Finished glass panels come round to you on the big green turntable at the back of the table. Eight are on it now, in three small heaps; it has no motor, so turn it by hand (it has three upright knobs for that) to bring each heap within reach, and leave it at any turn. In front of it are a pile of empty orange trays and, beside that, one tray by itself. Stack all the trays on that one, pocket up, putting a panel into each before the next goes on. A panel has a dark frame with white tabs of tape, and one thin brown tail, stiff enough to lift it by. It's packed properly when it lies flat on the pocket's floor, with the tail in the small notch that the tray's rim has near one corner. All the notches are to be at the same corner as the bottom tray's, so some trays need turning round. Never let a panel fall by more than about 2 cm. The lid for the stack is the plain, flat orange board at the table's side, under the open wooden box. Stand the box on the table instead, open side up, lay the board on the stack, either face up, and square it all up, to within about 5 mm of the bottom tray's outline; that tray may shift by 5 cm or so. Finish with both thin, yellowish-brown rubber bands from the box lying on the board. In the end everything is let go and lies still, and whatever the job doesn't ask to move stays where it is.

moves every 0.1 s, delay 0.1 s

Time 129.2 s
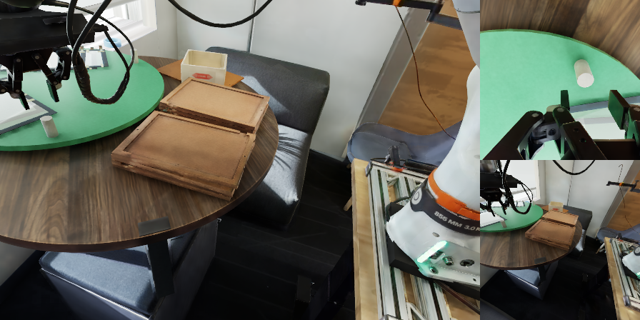C540 R417572367488599512431500427045e544493348

R500514499
R499521499500500500495
R497523500500501501495
R493521500
R491519501501501503500
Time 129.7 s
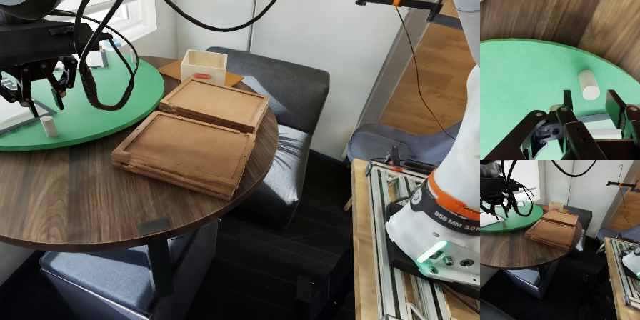C540 R419577366490599512432502427040e544493348

R490517502501501503500
R490515502501501503500
R489514502501501503500
R489514503501501503500
R489515503501501503500
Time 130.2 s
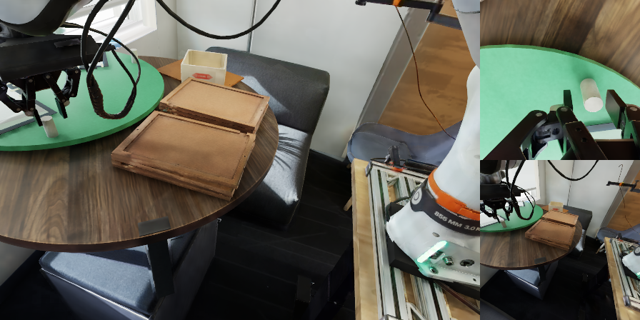C540 R419580366490599511432502427040e544494348

R489514503501501503500
R489511503501502503500
R489508503501502503500
R489506504501502504500
R488506504501502504500
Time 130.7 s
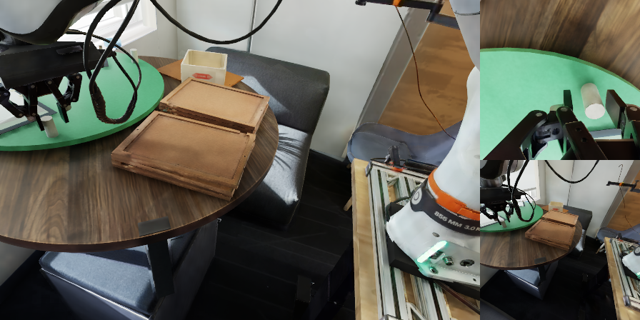C540 R419582366490599511432501427040e544495348

R489506504501502503500
R491506503
R493504503
R494501502
R495499501
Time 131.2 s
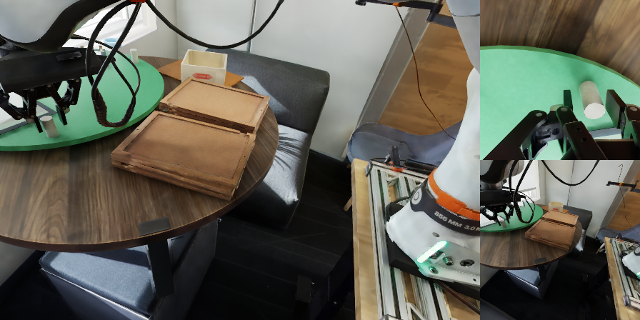C540 R417584366488599512431500428040e543496348

R496498500
R498498500
hold
hold
R502500500
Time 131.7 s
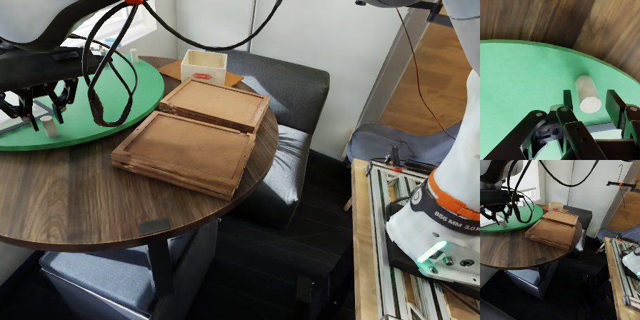C540 R416583366487598512431500428040e543497348

R503500500
R503500500
R503500500
R503500500
R502500500
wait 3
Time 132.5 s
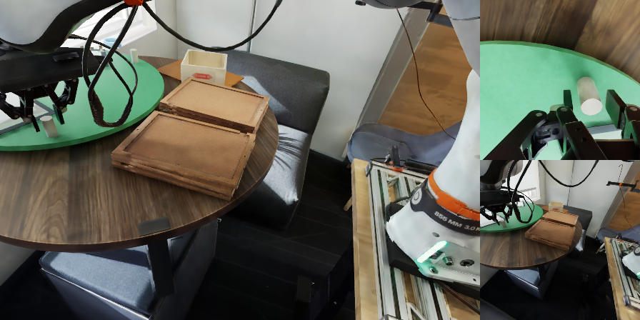C540 R416584366488598512431501428040e542497348

R500499500500500500460
R500499500500500500460
R500499500500500500462
R500500500500500500472
R501500500500500500478
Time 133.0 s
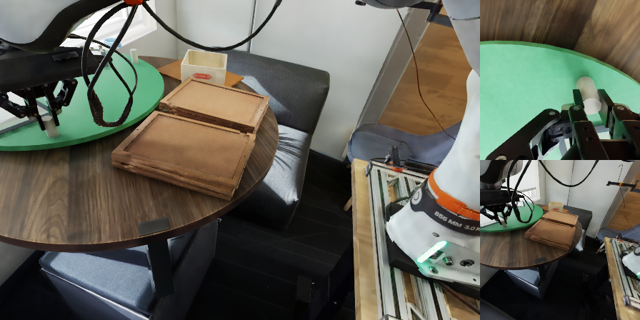C540 R416584366488598512431501428021e543496348

R501500500500500500478
R501500500500500500478
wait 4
R504500502500499500490
R508500504500498500490
R513500506499496499490
R518500508499495499490
R525500512498493499490
R531500515498492498490
R538500521498490498490
R543500525497490497490
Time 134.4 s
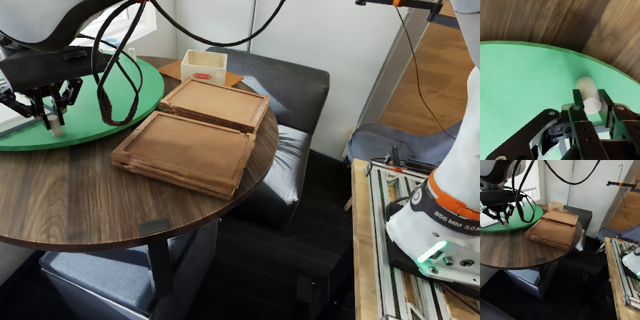C540 R420584368487599512435501424021e545492349

R549500531497489497490
R552499536497489497490
R553499542497490498490
R553499545498490498490
R550499549498490499490
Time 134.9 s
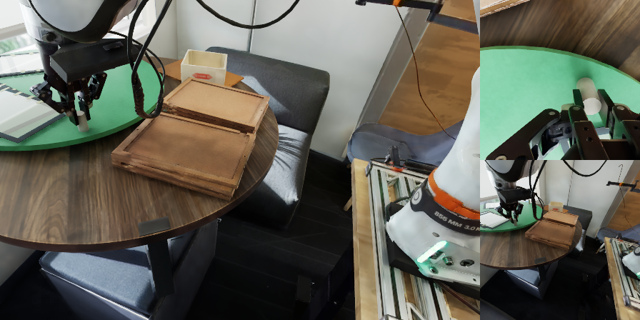C540 R431584376490599508448502415021e552484353

R547499550499491500490
R542499552499491502490
R538499553499491503490
R534499554499490504490
R530499554499490504490
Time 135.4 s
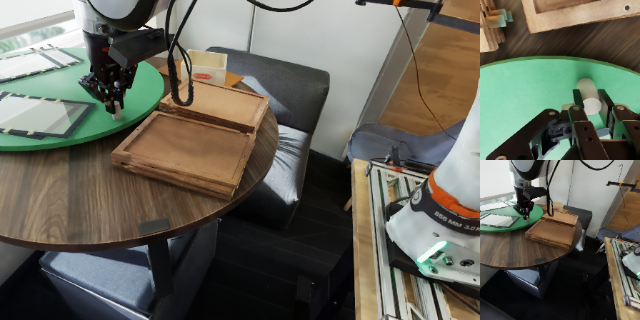C540 R443584390491599506461502408021e558477359

R526499555500490505490
R523499555500491505490
R519499555500491506490
R516499554500491507490
R512499555500490507490
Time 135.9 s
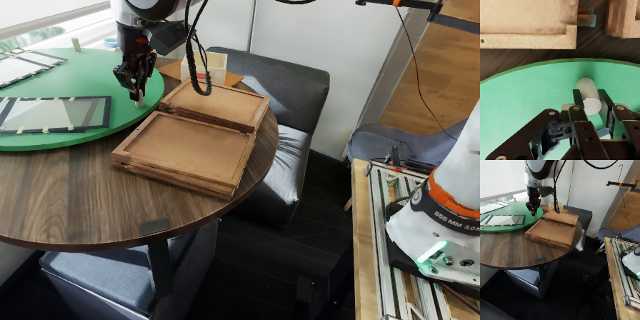C540 R450584407488599505474502403021e563476365

R509498556500490508490
R506499557500491508490
R503498558500491508490
R500498560500491508490
R497498563500491509490
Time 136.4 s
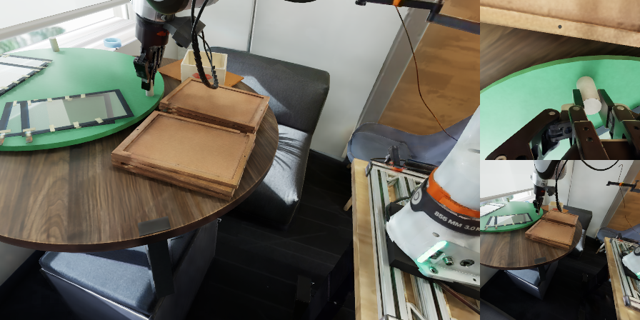C540 R451584421481598503489501401021e564477372

R493498565500491510490
R489498567500491511490
R485498567500492511490
R482498566500492512490
R485499552500495510490
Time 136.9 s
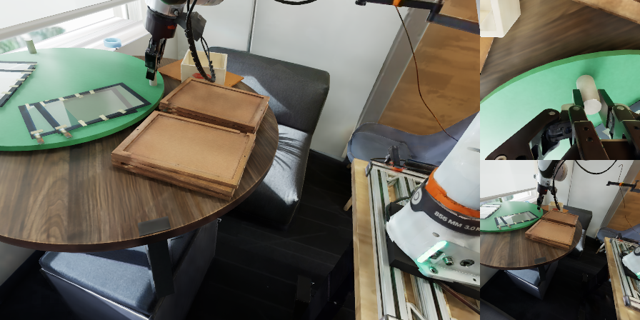C540 R449583437473596499503500400021e564483380

R483499548499496510490
R483499544499496509490
R485499538499497508490
R484499537499498509490
R484499536499498509490
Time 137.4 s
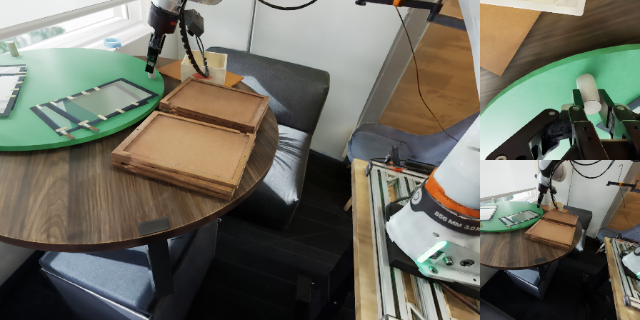C540 R445583446468595497511500401021e563490386

R485499533499499509490
R485499531499499508490
R485499529499500508490
R486499528498500508490
R487499525499501508490
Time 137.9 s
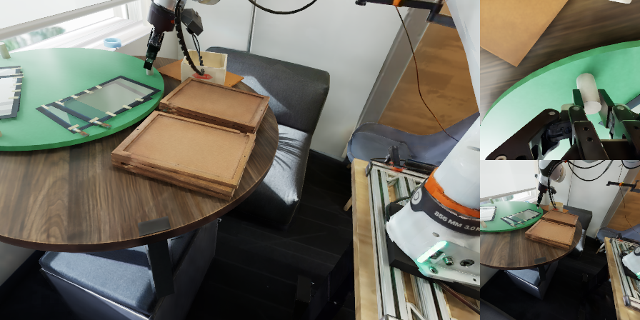C540 R443583450465593495516500401021e562495389

R487499525499501508490
R487499525499500508490
R488499524499500507490
R489499522499501507490
R490499520499502507490
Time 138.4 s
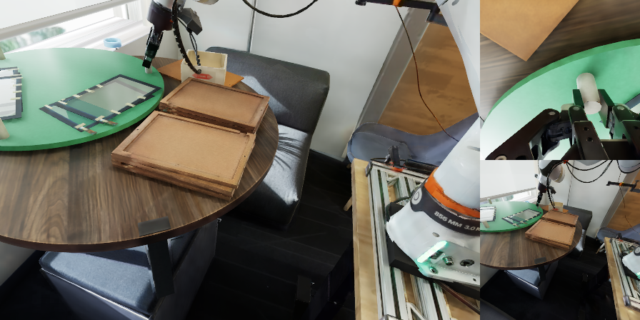C540 R441583453464593493518500402021e562498390

R491499518499503507490
R492499517499503506490
R492499517499503506490
R492499517499503506490
R492499516499503506490
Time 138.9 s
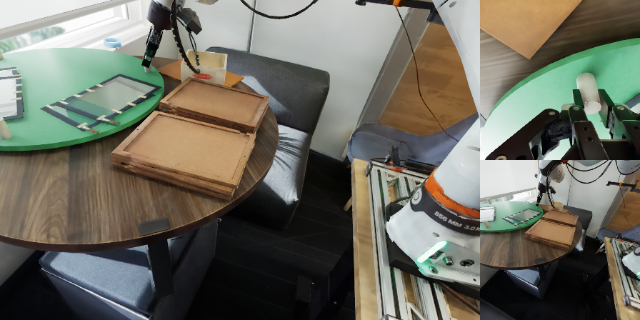C540 R441583453463593493518500402021e561499391

R493499516499503506490
R493499516499503506490
R493499516499503506490
R493499516499503506518
R493499515499503506518
R493499515499503506518
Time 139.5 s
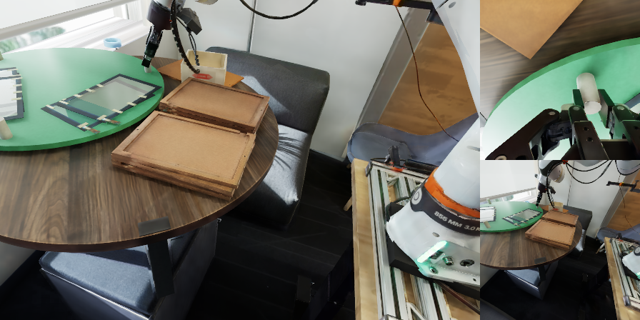C540 R441583454463593493518500402028e561500391

R493499513499502506512
R493499508499501505500
R494499505500500503500
R495499503
R496499502
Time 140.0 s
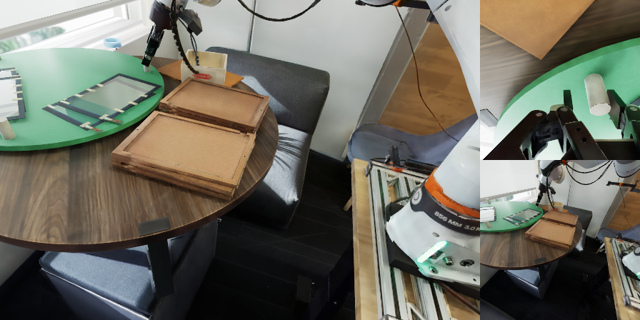C540 R439583457459591493515499401040e561502392

R497499500
R498499499
R499499498
R499499498
R499490498
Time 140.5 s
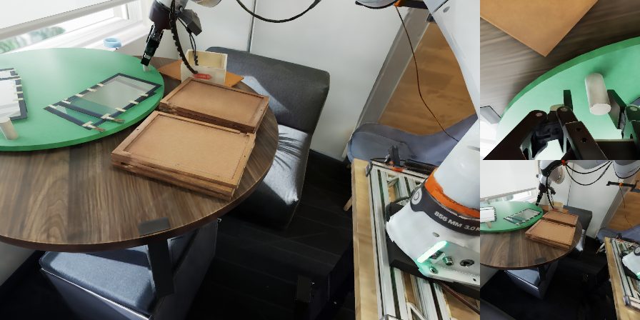C540 R439583458458591493516500401040e561503392

R500482498
R501465498
R503451498
R507452485499502496500
R511457472498505493500
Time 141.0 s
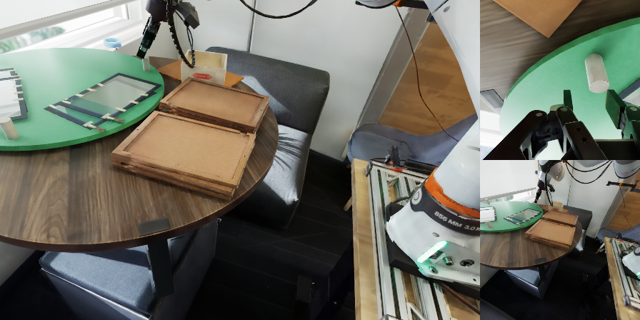C540 R436574459455589495516502401040e561501391

R515476442495509487495
R518494419494513482495
R524505404495517478492
R530509401496519476500
R537508404498520475494
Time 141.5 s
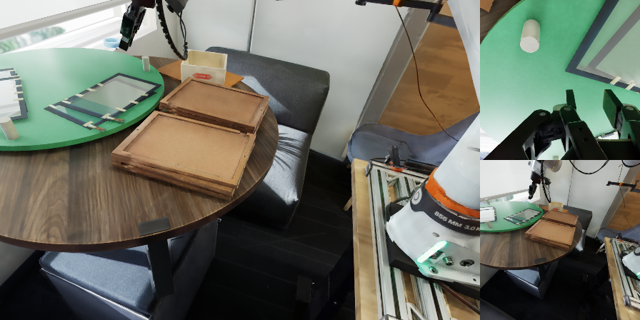C540 R431569429466594493500492400032e559490380

R541506409500521475500
R543505413501521476493
R543505416502522476500
R542504421503521478495
R540503427504521479500
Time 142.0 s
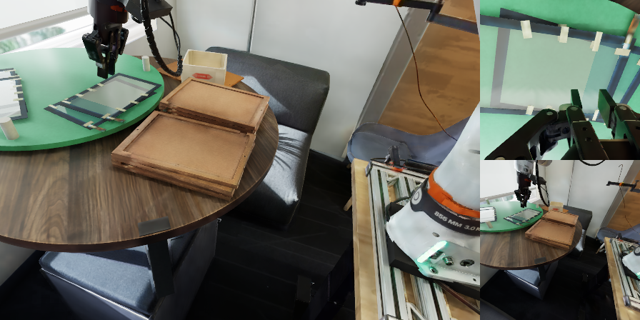C540 R434572392486599495476491403024e557482365

R537501447504517482500
R535500465505514485500
R532498488505510488500
R531497503505507491500
R529496511505505492500
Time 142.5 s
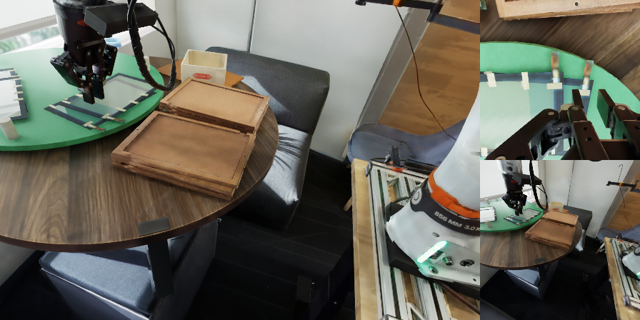C540 R436573377494600496466494406023e556480358

R528496512504504493500
R527495510504504493500
R527495507504503493500
R523495505504502495500
R516496502503501497500
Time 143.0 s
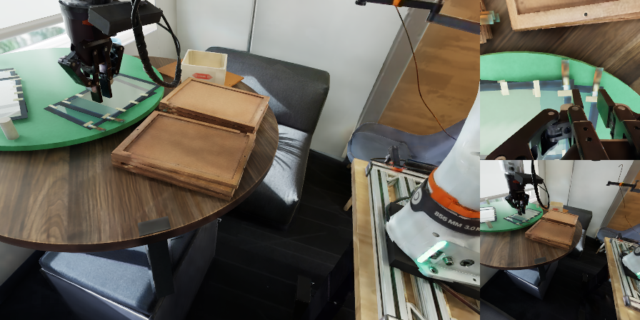C540 R441573380499600499463499407023e556479358

R510498500
R504500499
R500502499
R498502500
R496502501
